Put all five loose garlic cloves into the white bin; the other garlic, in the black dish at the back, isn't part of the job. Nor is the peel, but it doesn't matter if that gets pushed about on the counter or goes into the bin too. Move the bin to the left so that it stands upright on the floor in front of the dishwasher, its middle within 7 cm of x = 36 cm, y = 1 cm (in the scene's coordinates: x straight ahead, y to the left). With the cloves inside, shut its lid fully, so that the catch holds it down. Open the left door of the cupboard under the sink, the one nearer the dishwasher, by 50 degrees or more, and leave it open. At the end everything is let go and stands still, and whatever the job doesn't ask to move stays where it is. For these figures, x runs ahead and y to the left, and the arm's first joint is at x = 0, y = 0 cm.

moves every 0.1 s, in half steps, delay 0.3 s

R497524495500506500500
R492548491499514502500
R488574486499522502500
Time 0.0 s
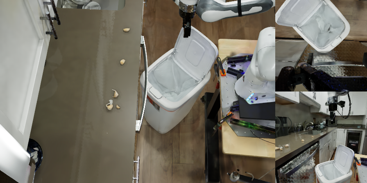C563 R564811489506600504498504400087e674727453

R483592482499526504500
R479600479499528504500
R483576482499522504500
R483576482499524504500
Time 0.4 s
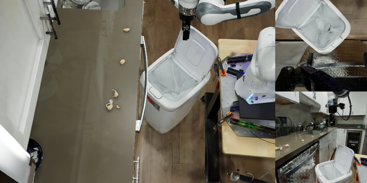C563 R564817488506600504492505400087e673726453

R480578483498526506500
R479588481498530506500
R484574485499524504500
R484578485497524503500
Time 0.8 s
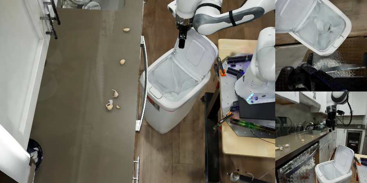C563 R562829486506600504482505402087e669725453

R482582484496526505500
R478592483498530506500
R483576486499524504500
R481580486499524504500
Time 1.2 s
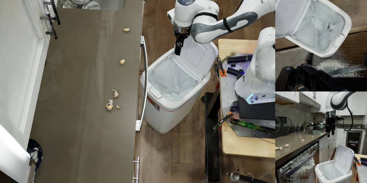C563 R560840483505600503471504404087e663725454

R479582485499526504500
R478592483499530504500
R481576486497524503500
R481582486497526503500
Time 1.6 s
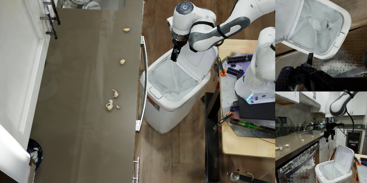C563 R559852481503600502460503408087e655724455

R477584487497528503500
R476594484499530504500
R479578485499524504500
R480584483499520502500
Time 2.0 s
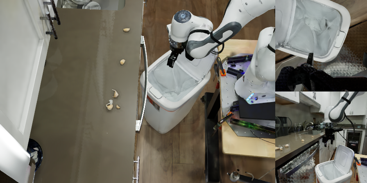C563 R557863479502600501450502413087e645725456

R478588483499518504500
R475594480499518504500
R478580483499514502500
R474584482499512502500
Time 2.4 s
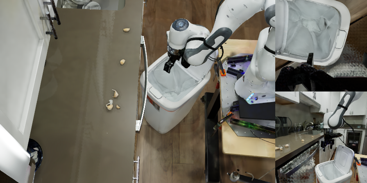C563 R555875477501600501441501419087e634727458

R468586482499512502500
R464594481501512504500
R467580484501510503500
R468586482501510503500
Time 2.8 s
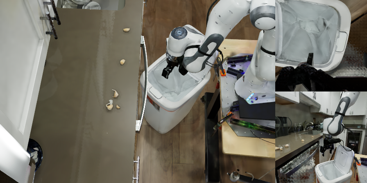C563 R554885476500600501437501422087e624730459

R464590482501512503500
R461598484501512504500
R466584487501510503500
R466588487501510503500
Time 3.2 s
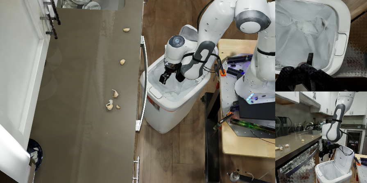C563 R552898473499600502434501425087e610737459

R466584487501510503500
R464580487501510504500
R466574487501510504500
R470562489501508503500
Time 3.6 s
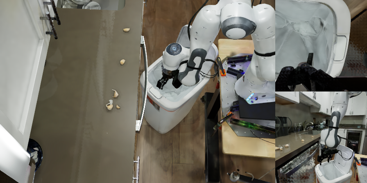C563 R549909471499600502432501427087e599745459

R473550492501508503500
R475542492501506503500
R476534495501506504500
R478530495501506504500
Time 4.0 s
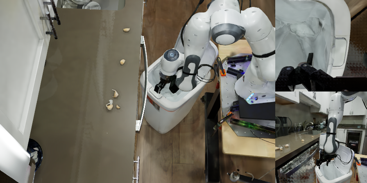C563 R547918469498600503430501429087e592753459

R480528496501506504500
R481528494501506503500
R481526492501506503500
R483522493501506503500
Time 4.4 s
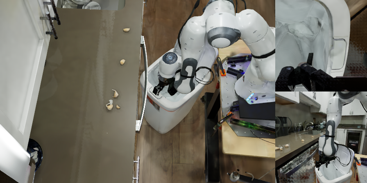C563 R545923469498600503429501429087e588757458

R485516495501506503500
R486512498
R487508500
R487506500
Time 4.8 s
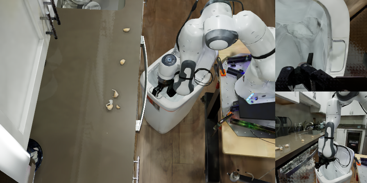C563 R544925468498600503428501430087e587759458

R489506501
R490506499
R494506500
R497504501
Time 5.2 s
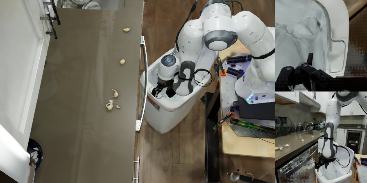C563 R544926468498600503428501431087e586760457

hold
hold
R501498503
hold
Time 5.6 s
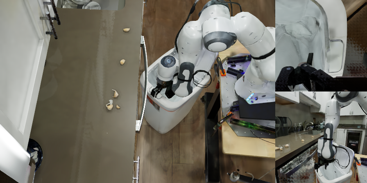C563 R543927468497600504427500432087e585761457

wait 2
R488520505503498503500
R476542511505498506500
R478540510505500504500
R476554511505500504500
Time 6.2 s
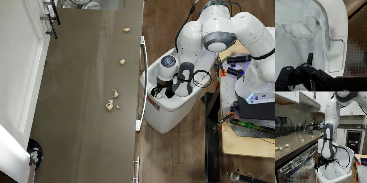C563 R542927468497600504427500432087e585762457

R476556511505500504500
R479548508
R482546509503500503500
R485540508503502505500
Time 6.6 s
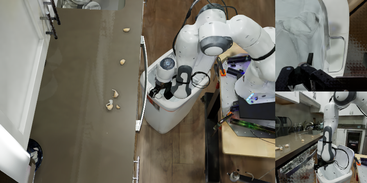C563 R540932470495600506427500431087e582766455

R485536508
R490528505
R491524503501500503500
R491522503
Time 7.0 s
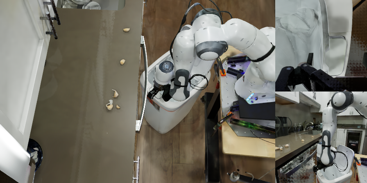C563 R538937471493599508427500431087e579772455

R492522504503500503500
R493520502
R495520503
R496520501
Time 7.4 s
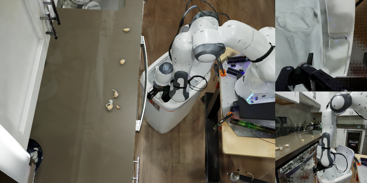C563 R537941471491599509427500431087e578776454

R495516503
R495512503
R497508503
R497504501
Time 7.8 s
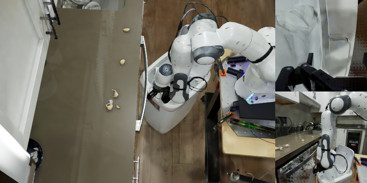C563 R536943471491599510427500431087e577778453

R497504501
hold
hold
hold
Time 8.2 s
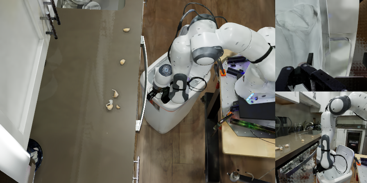C563 R536944472491599510427500431087e576779453

hold
hold
hold
hold
hold
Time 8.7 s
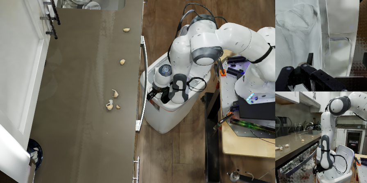C563 R536944472491599510427500431087e576780453

R501498498500500500460
R503498499500500500460
R503498499500500500460
R503500499500500500460
R503500499500500500460
R503500499500500500460
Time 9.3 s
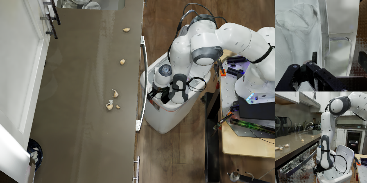C563 R535944472490599510427500432071e576780453

R503500499500500500460
R506500502501500498460
R506500502501500498460
R506500502501500498460
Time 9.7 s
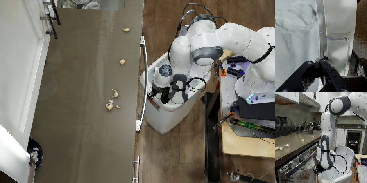C563 R535944472490599510427499431042e576780453

R506500502
R506500502
R506500502
R506500502
R510502495501496498490
R513502485501492498490
R520502469501486498490
R527502454501478498490
R535500433501470498490
R543500415499462497490
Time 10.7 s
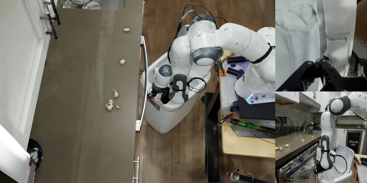C563 R535944471490599510428500431042e576780453

R552500401499456497490
R558500394499454497490
R551502409497462497490
R556502408497464495490
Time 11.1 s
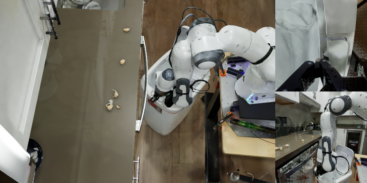C563 R538944466488599510434500425042e576780449

R559504405495462494490
R553504416495468494490
R558506407495468494490
R561506399495466494490
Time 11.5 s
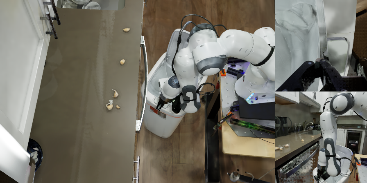C563 R542944455486599509448500415042e577780442

R556506408495472494490
R556508400495470494490
R554508393495470494490
R546508405495474494490
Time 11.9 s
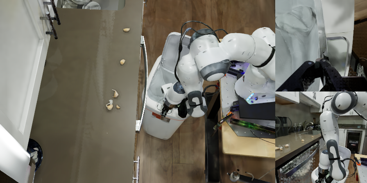C563 R548943444485599508462501407041e579779434

R544506405495476494490
R538506411495478496490
R534504418495482496490
R525504432494486498490
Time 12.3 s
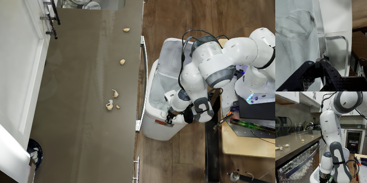C563 R553944434485599506474502404041e581779426

R520502437494488498490
R516502440494490498490
R514502442494490498490
R514502442494490498490
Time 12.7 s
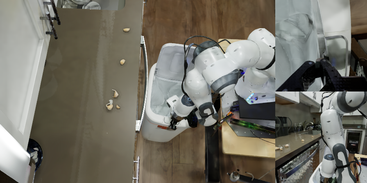C563 R557944427486599505481503402041e584779421

R513502443494492498490
R513502443494492500490
R513500445494492500490
R511500445494492500490
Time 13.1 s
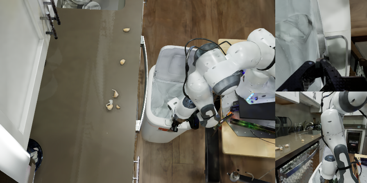C563 R558944424486599505484503401040e585780419

R509500450494494500490
R507500456494496500490
R504500459494498500490
R504500461494498500490
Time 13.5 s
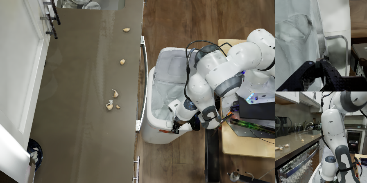C563 R560944421486599505487503401040e586780417

R503500463494498500490
R502500465494498500490
R498498472
R493498481
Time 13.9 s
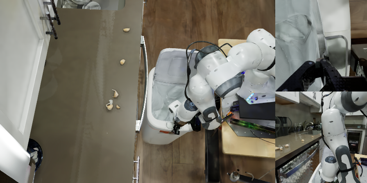C563 R560944420486599504488503401040e586780416

R488498490
R489498495
R490498497
R494498500
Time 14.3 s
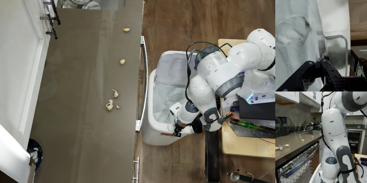C563 R562945417487599503489501401040e586780416

R497498503
R501498504
R503500505
R503500503
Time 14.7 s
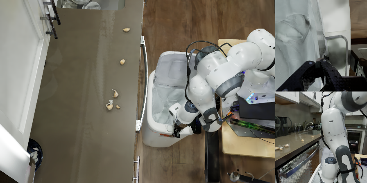C563 R560944415486599502488500401040e586780416

R503500503
R503500503
R503500503
R503500503
R503500503
R503500503501498498526
R503500503501500498526
R503500503501500498526
R503500503500500500520
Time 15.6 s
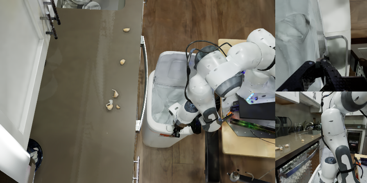C563 R560944415486599501489500401040e586780416

R503500499500498500511
R501498496
R502498494
hold
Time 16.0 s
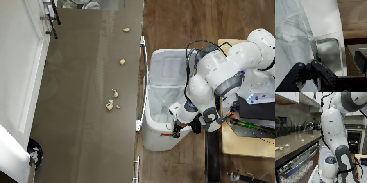C563 R560944416486599502488500401065e586780417

hold
hold
hold
hold
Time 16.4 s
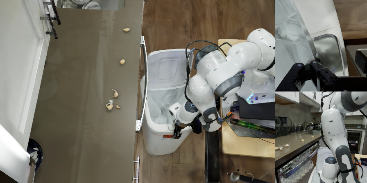C563 R561944416486599501489500401066e586780416

hold
R497450503
R499402504
R496362520
R495336536501498496500
R496332566503496490500
R497338589502494486500
R500382580502496488500
